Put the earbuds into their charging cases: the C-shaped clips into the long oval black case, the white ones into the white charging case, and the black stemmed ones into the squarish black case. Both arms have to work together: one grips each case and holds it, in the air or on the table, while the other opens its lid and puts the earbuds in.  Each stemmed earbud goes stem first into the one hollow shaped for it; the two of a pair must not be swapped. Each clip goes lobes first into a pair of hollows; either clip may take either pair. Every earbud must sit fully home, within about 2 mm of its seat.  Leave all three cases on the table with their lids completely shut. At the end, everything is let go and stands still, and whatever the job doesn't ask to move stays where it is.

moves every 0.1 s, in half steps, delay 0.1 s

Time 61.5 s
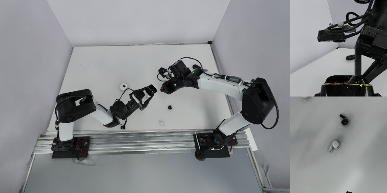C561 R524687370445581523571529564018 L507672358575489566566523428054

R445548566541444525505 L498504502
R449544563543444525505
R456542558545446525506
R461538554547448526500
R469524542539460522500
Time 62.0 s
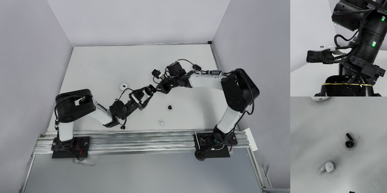C561 R518698378433572519548522585025 L506672358575490566566522428054

R476520535537462522500
R479516531533466521500
R483518532531468519500
R488522524526474516500
R491518521524476514500
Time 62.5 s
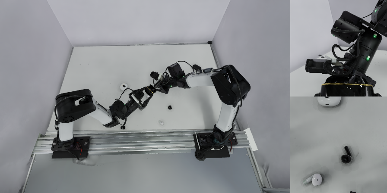C561 R515703383426565517532512594025 L506672358575490566566522428054

R493514519522478516500
R495516519522480514500
R497520518520482513500
R498520514518482513505
R498516514518482513505
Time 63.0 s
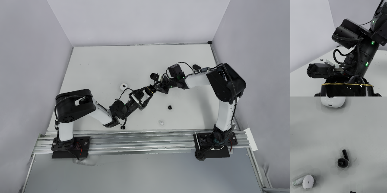C561 R514705384422560516524505597027 L506672358575490566566522428054

R500512512515486510500
R500508510511490510500
R499506508509492509500
R499506508507492509500
R501508506505494507500
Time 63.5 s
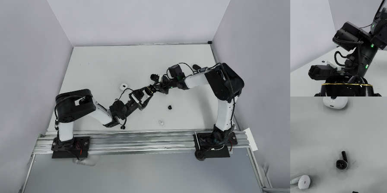C561 R514706385420558516520501598030 L506672358575490566566522428054

R501510506505494507500
R503510507503496505500
R501504504503496505500
hold
R498494500
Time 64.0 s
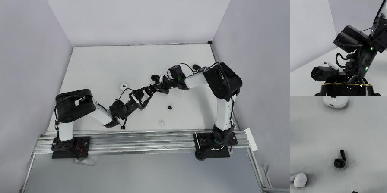C561 R514707386418555515518500598030 L506672358575490566566522428054

hold
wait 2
R494504499
R488508500
R473518504
R461526506
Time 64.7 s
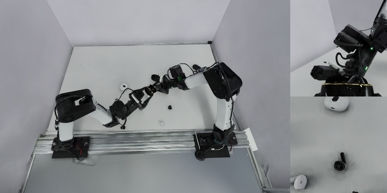C561 R514708386417555515517499599030 L506672358575490566566522428054

R453528513
R448516518
R451502525
R462492524504504503500
R466492523504504501500
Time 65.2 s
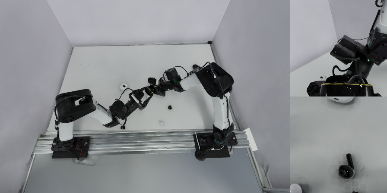C561 R509714385418556512515501599030 L506672358575490566566522428054

R469494519
R467500515
R468504511
R470502513
R471500514502506500500
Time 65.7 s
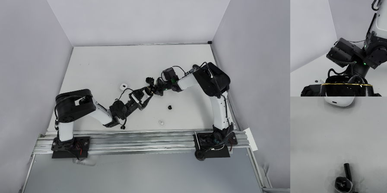C561 R505715387417555512515500599030 L506672358575490566566522428054

R478500513500506500500
R482500511500506498500
R484500510
R484500510
R485500508
R485500508
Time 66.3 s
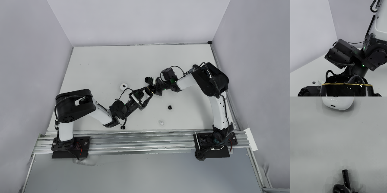C561 R504715387417555513515499599030 L506672358575489566566522428054

R489502506
R495502503
hold
hold
hold
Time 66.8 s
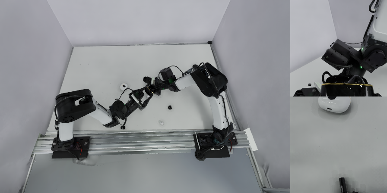C561 R502715388418555515517499599030 L506672358575490566566522428054

hold
R502502500500500500479
R502500500500500500479
R500500498500500500487
R502500498500500500493
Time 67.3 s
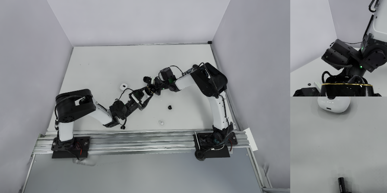C561 R502715388418555515517499598018 L506672358575490566566522428054

R502502498500500500493
R502502498500500500493
R500496498
R500490498
R503474505
R509458509502500498490
R515432523509498493490
R519406531518494491490
R534376552530490487490
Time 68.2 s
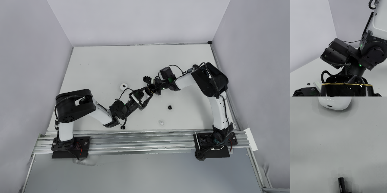C561 R503713388420559513516501599018 L506672358575490566566522428054

R548356568541486484490
R566354565544482479490
R577360553545478475490
R577376525539474472490
R573388502535470469490
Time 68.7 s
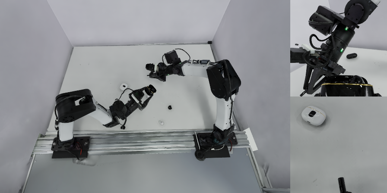C561 R512689402425563521508477597018 L506672358575490566566522428054

R553404474529464470490
R536414455525458472490
R516428436521454473490
R504440422516450474490
R498444411514448476490
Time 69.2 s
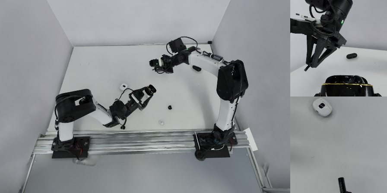C561 R518677398433573515483466592018 L506672358575490566566522428054

R491444401514446478490
R494440400513444480490
R500438399513444482490
R505438404510446485490
R511442409510452487490
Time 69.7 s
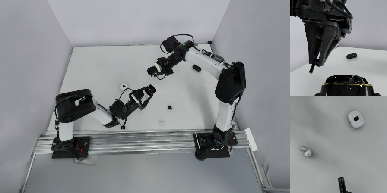C561 R514671382441581498451466580018 L506672358575490566566522428054

R514450423508460491490
R513458431507466493490
R509460443507472497490
R506462448506476499490
R503462456506480501490
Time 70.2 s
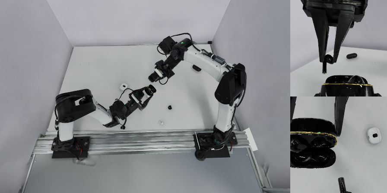C561 R514668372448584488435469569018 L506672358575490566566522428054

R502464464508484501490
R499466469508486503490
R497468471508488503490
R498468473507488505490
R494472473505490507490
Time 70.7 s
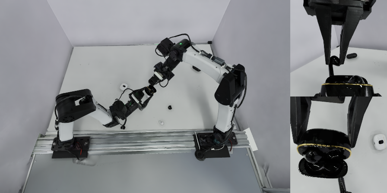C561 R514668369451586487431470565018 L506673358575490566566522428054

R493474470503490507490
R492476472501492506490
R494476473501492508490
R494476473501492508490
R494476473501492508490
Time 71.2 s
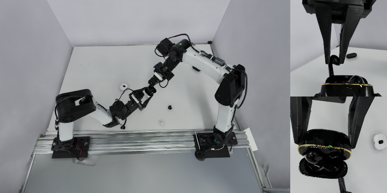C561 R514668368451587488430469564018 L506673358575490566566522428054

R494478473499492508490
R496478473499492508490
R498482475497494506490
R502488486497496504490
R503494496
hold
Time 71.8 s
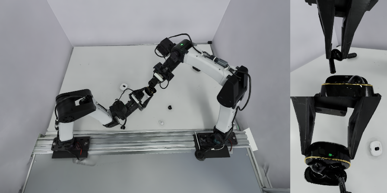C561 R513664365448585487429466561018 L506673358575490566566522428054

R504504503
R503504505
R501504504
R500504502
R499504504
R499502504
R499502504
R499504504
R497502504
R503506505502502502490
R509508508501504504490
R504512503
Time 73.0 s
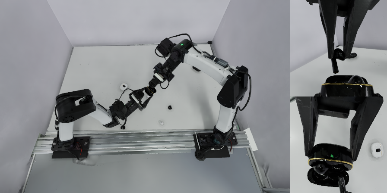C561 R513665364449585485428468562017 L506673358575490566566522428054

R500506500
R490496498505502507490
R486492496505502507490
R487492494505502507490
R487492494503504507490
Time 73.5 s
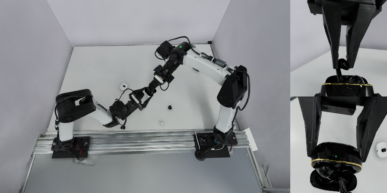C561 R513669364450585485428469562017 L506673358575490566566522428054

R487492492503504507490
R487490490503504507490
R487490492505506507490
R485488492505508509490
R483490493504510511490
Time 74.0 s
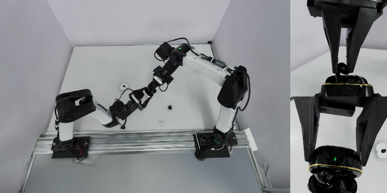C561 R513670364449585486430468563017 L506673358575490566566522428054

R481490493506512511490
R479492493505518517490
R479492495507524521490
R476492496505520519490
R471490501504512515490
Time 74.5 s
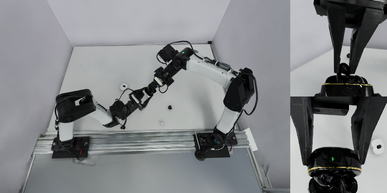C561 R513670363443582493438462569017 L506673358574490566566522429054

R473490506503506509490
R474492508503504509490
R477494506503502507490 L500496498
R476498508503502507490 L500496498
R479500507503502507490 L502496498
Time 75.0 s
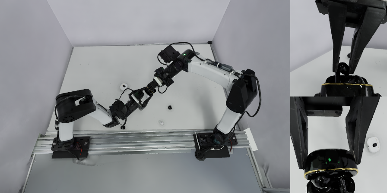C561 R512669364441581495441461571017 L506673358574490567567522429054

R479500505503502507490 L502496498
R476498500503500507490 L503496496
R475496494 L500498498
R477496494
R475494492
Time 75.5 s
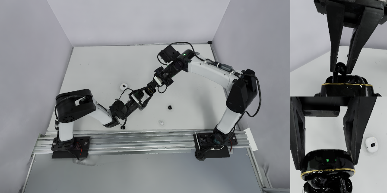C561 R511669364441581496441461571017 L506673358574490566567522429054

R474492488
R474494488
R474492486
R474494486501498506490 L500496498
R474496484501498506490 L500496498
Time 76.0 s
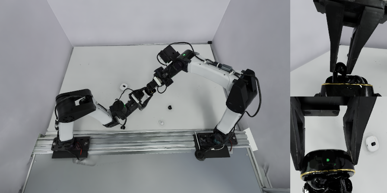C561 R511669364442581497441461571017 L506673358574491566567522429054

R474500484501498508490 L500496498
R474502484501498508490 L500496498
R477502482501496508490 L500494498
R477502482499496508490 L503494496
R477500482499496506490 L503494496
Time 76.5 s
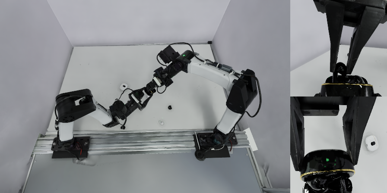C561 R511670364442581497442460571017 L506673358574491567567523429054

R477500482499496506490 L503494496
R477500482499496506490 L503494496
R477500482499496506490 L502494498
R479500482499496508490 L502494498
R480500485499496508490 L502492498
R480498485499494508490 L504492499
R480498485497494508490 L502492498
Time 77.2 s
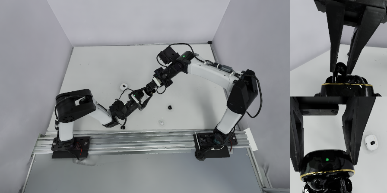C561 R511670364442581499443460572017 L506674358574491567567523429054

R480498485497494506490 L502492498
R480498485497494506490 L502492498
R480498485497494506490 L502492498
R480498485497494506490 L502492498
R480498485497494506490 L502492498
R480498485497494506490 L502492498
R480498485497494506490 L502492500
R484498487497492506490 L502492500
R487496492497492504490 L502492500
R495494495496486501490 L504492499
R502492500496482497490 L504492499
R510488504495478495490 L504492499
R515488506493480495490 L502494500
R519490507493482495490 L504496501
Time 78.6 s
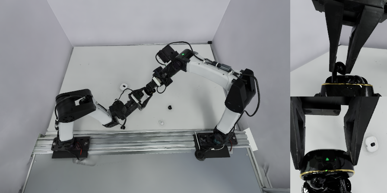C561 R510668364443582495437461567017 L506673358574490566567522429054

R525488508493486495490
R529486511495488493490
R529486511495490493490 L500506502
R527488508495492493490 L495508503
R529494511495496491490 L491516505497496506490
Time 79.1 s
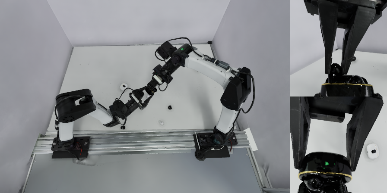C561 R511666363444582488431463562017 L507670358575487564566521428054

R530498515497500491490 L491518505497494506490
R529498519499504492490 L491518505497496506490
R529500521499504492490 L491518503497496506490
R527500523501506494490 L491518505497496506490
R523500520501504494490 L494518501497496506490
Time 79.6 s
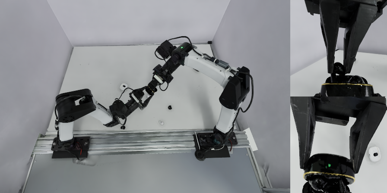C561 R512665364446583486430464561017 L507671358575487564566522428054

R518502513501504494490 L494516501497498506490
R509502506 L496512501
R503502505 L498508502
R501504504
R501502504
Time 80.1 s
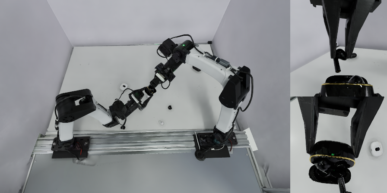C561 R514665365447584486430466562017 L506673358575490565566522428054

hold
L500496500
L500496500
L500496500
L500496500
L500496500
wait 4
R493502493502500502490
R486504488503500505490
R482506485
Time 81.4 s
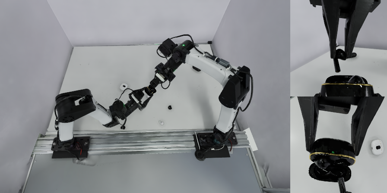C561 R514666365448584487430466562017 L506673358575490565566522428054

R482508485
R482500483
R484498483
R488500486
R488498486
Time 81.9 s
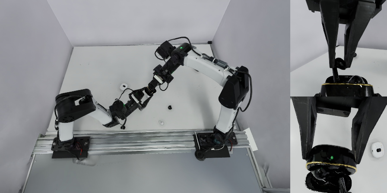C561 R512668364447584487430466562017 L506673358575490565566522428054

R488496488503504505490
R486496488503506507490
R490496488504512511490
R488496486506516515490
R488496486505520517490 L500496500
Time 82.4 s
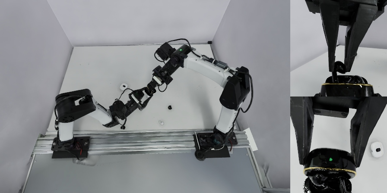C561 R511669364445583491433463565017 L506673358575491566566523428054

R486494486505522519490 L500494500
R482492489504516515490 L500494500
R479492493502510512490 L500494500
R476492496501504508490 L500494500
R476492498501500508490 L502496500
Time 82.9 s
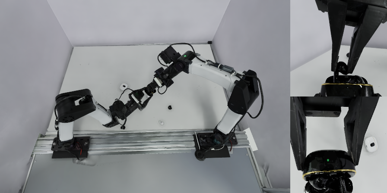C561 R511669364440580498442459570017 L506673358575491566566523428054

R478494498501500506490 L502496498
R477494502501500506490 L502496498
R479496503501500506490 L502496498
R481500505501498506490 L502496498
R481500503501498506490
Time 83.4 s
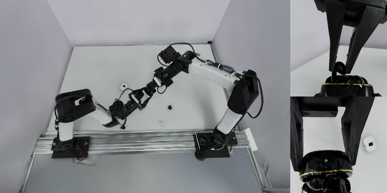C561 R511669364440580498443459571017 L506673358574490566566523429054

R482502501501498506490
R478498497501498506490
R475496492501498506490
R475496492501498506490
R475494490501498506490
R474492488501496506490
R474492486501496506490
R472492485501496506490
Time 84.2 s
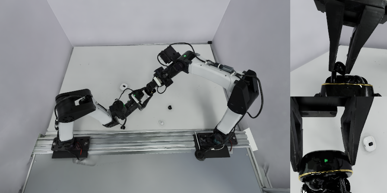C561 R511669364440580499443459571017 L506673358574490566566523429054

R474496484501496506490
R474498484501496506490
R475502482501496508490
R475504482501496508490
R475504482501496508490
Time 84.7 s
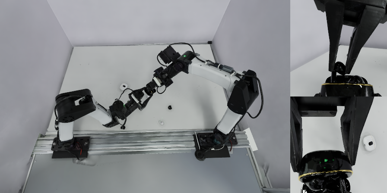C561 R511669364441580499443459571017 L506673358574491566567523429054

R475504480501496508490 L502498498
R477504480499494506490 L502496498
R477504478499494506490 L502496498
R477502478499494506490 L502496498
R477502478499494506490 L502496498
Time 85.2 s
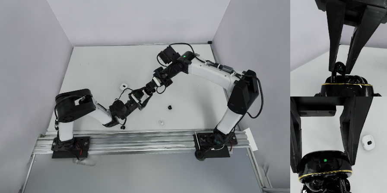C561 R510669365440580501444458571017 L505673359574491567567523429054

R479502478497494508490 L502494498
R479500476497492508490 L502494498
R479500476495492507490 L502494498
R479500476495492507490 L502492498
R479500476495492507490 L502492498
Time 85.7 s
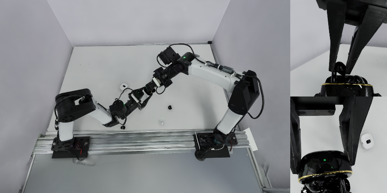C561 R510669365440580502445457571017 L505674359574491567567523429054

R481500477495492507490 L503492496
R481500477495492507490 L503492496
R485498479495490505490 L503494496
R489498482493488503490 L503492496
R496496489494484501490 L503494496
R503494494492482499490 L503492496
R509490497492478497490 L502494498
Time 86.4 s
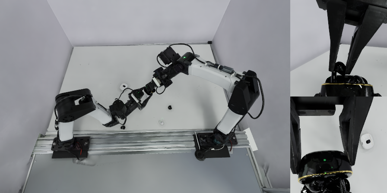C561 R510669365441581502443457570017 L505673359574491567567523429054

R514492500490480496490 L502496498
R518494501490482496490
R520490499493484495490
R524486502493484493490
R524486502493486491490 L497506504
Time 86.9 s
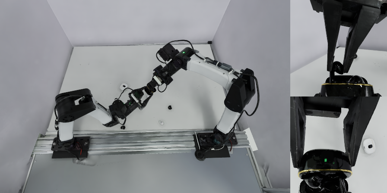C561 R511667365442582495436459565017 L506671358575488565566522428054

R524490500493488491490 L495512503497496504490
R524496500493492493490 L495516505497494506490
R524500502493494495490 L495520505497494508490
R522500503495498495490 L493522507497494508490
R519498507494498497490 L492520511497494508490
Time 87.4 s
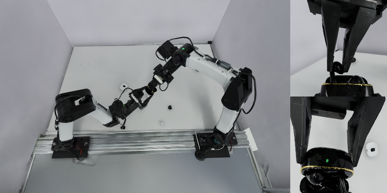C561 R512666364445583490431462562017 L507670357575486564566521428054

R517496507 L492520509497494508490
R515496506 L495520507497496508490
R513496508 L495520503497496506490
R510498504 L497518504497498506490
R504498501 L498516502497498506490
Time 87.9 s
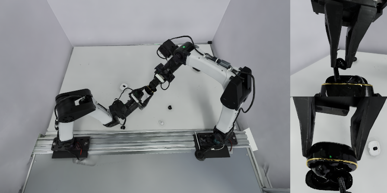C561 R514665365445583489431463562017 L506670358574487565567521429054

L498516502
L500514498
L498510500
L498506498
L498506500
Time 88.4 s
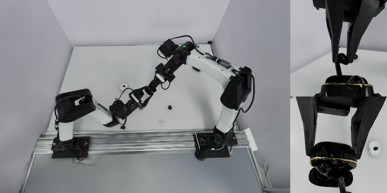C561 R514665365446583488431464562017 L506672358574489566567522429054

L498506498
L500504500
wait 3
R496496499502500498490
R494494499506500499490
R490496496
R491502492
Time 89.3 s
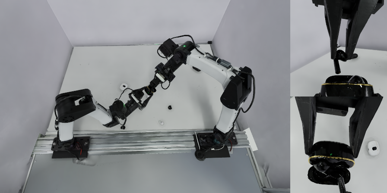C561 R514665365445583489431463562017 L506672358574489566567522429054

R489506492
R485508492
R485510492
R487512492
R489514492
